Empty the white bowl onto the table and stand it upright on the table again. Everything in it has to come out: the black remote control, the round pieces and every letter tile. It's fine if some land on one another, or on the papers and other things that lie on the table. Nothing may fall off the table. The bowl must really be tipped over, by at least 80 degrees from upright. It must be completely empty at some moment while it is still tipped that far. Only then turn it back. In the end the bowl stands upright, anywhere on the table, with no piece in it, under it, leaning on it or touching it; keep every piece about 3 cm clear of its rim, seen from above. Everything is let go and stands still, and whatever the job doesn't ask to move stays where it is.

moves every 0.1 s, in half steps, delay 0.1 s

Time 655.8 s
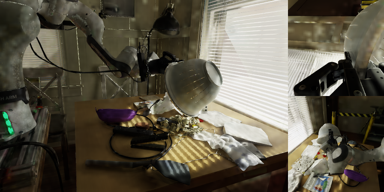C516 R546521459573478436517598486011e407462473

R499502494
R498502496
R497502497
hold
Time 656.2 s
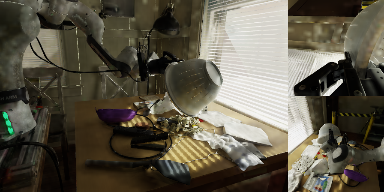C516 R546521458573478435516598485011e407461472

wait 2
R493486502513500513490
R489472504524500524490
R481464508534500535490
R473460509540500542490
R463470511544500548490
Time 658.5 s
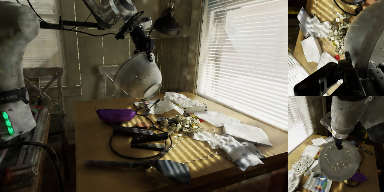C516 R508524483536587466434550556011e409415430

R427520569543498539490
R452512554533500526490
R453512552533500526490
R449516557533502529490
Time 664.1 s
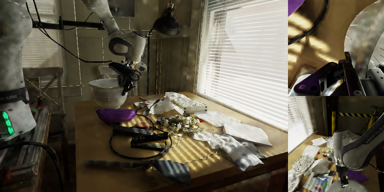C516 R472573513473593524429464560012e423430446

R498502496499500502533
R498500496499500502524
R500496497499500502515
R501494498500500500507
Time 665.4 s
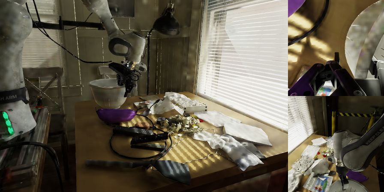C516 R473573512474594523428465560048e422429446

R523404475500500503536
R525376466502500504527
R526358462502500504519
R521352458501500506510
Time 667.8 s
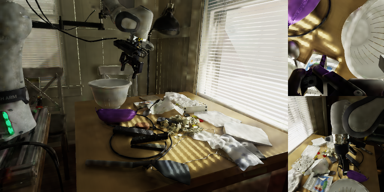C516 R480545505473594523429465560084e419418431

hold
hold
hold
hold
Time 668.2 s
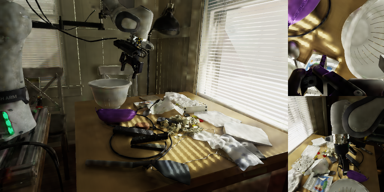C516 R480545505473593523429465560084e419418431

hold
hold
hold
hold
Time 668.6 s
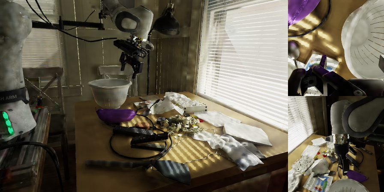C516 R480545505473593523429465560084e419418431

hold
hold
hold
hold
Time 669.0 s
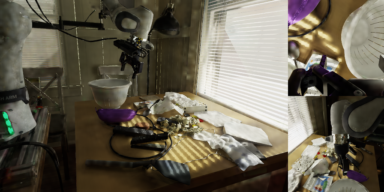C516 R480545505473593523429465560084e419418431

done
